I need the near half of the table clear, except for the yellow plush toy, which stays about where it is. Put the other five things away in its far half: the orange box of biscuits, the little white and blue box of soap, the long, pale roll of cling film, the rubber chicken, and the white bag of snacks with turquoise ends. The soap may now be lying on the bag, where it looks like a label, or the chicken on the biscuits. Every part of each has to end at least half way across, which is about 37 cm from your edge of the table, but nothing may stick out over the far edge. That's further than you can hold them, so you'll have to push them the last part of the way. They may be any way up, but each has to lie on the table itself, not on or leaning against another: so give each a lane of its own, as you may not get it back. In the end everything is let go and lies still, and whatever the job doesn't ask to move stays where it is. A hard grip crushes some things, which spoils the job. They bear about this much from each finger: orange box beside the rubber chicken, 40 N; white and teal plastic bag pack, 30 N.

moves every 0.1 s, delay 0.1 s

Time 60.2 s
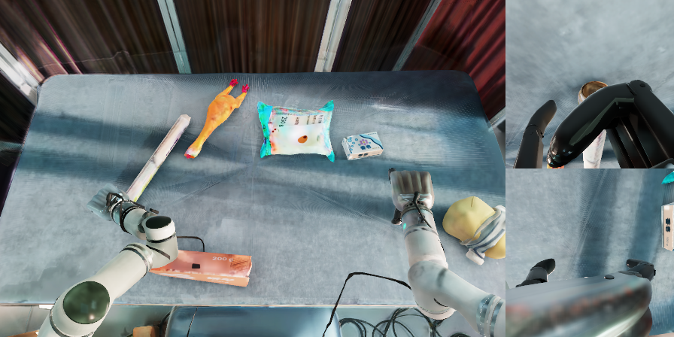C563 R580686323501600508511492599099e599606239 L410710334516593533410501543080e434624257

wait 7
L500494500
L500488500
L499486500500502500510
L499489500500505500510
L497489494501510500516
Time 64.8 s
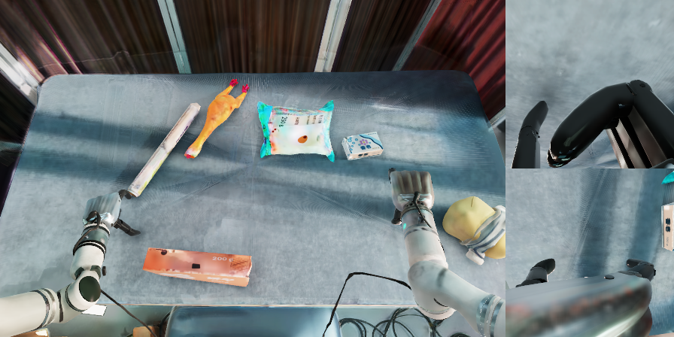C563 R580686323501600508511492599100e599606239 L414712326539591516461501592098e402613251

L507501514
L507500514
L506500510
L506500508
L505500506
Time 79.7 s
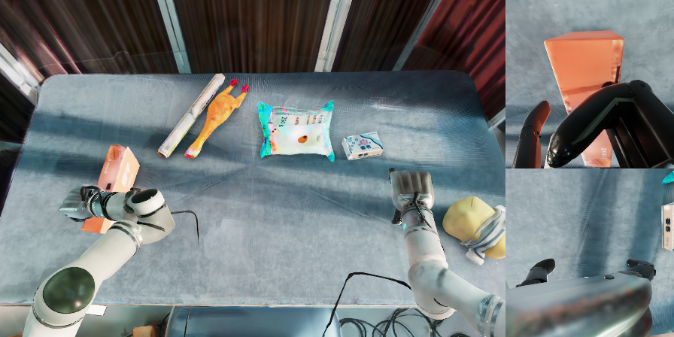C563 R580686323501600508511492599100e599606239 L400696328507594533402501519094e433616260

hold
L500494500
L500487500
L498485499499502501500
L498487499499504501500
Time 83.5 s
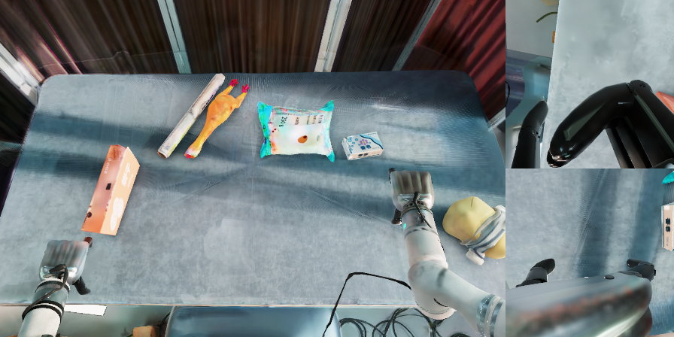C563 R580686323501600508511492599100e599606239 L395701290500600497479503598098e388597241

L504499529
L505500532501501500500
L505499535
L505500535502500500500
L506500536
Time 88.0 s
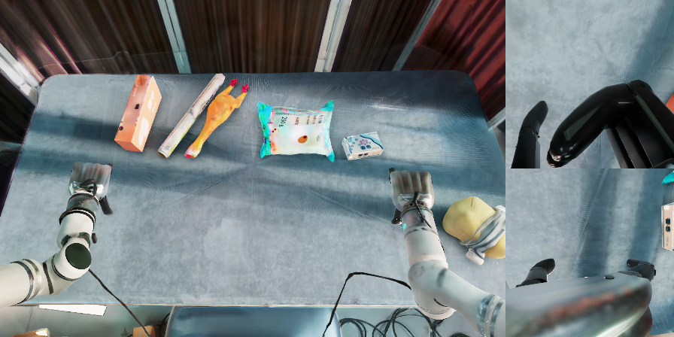C563 R580686323501600508511492599101e599606239 L404691331498600507479493598098e403594254

L500492485
L500494486501500500500
L500495488
L499496490
L499496493
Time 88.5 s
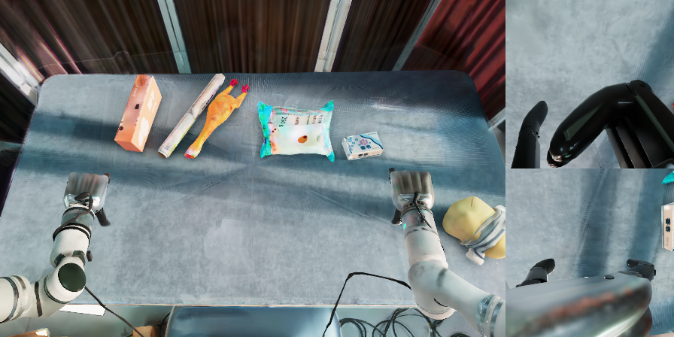C563 R580686323501600508511492599101e599606239 L405688324499600508480492598098e401591252

L499497494
L499497494
L499497493
L499497492
L498499495
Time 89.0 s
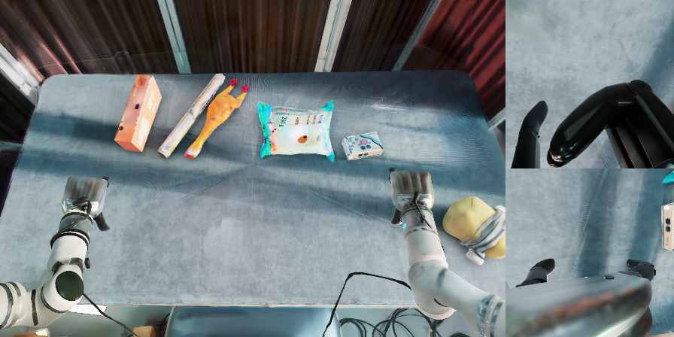C563 R580686323501600508511492599101e599606239 L406687321499600508480492598098e400589252

L497500498
L497500500
L498500500
L498500500
L498500499
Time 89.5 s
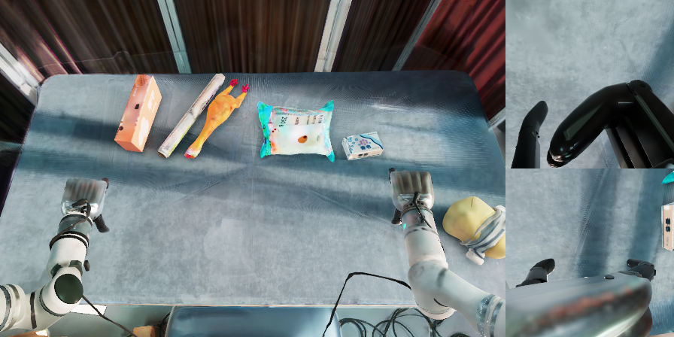C563 R580686323501600508511492599101e599606239 L405686321499600508480492598098e400589252

hold
hold
hold
hold
hold
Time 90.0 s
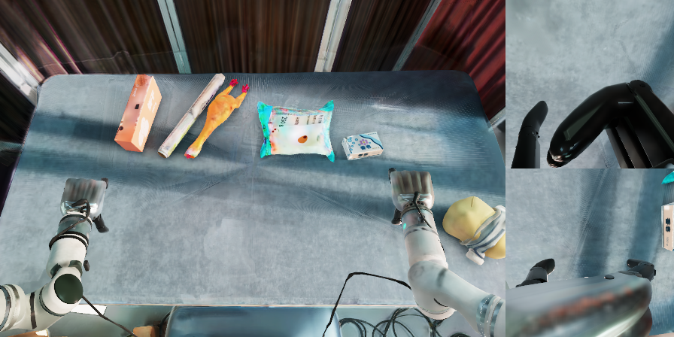C563 R580686323501600508511492599101e599606239 L405686321499600508479492598098e400589251

hold
hold
hold
hold
hold
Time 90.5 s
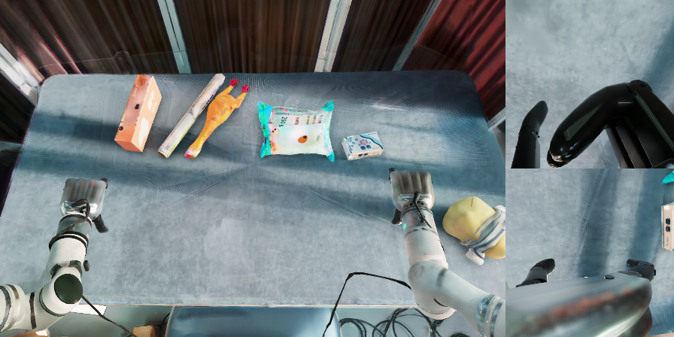C563 R580686323501600508511492599101e599606239 L405686321499600508479492598098e400589251

done
